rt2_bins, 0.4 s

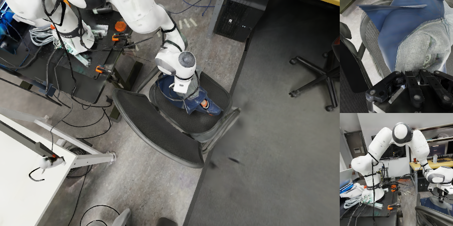R 598 -8 -62, -2 1 -100, 58 82 -1, 14. Camera 680 -360 930, -8 19 -98, 93 38 -1

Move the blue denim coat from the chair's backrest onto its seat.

0 128 128 128 128 128 128 239
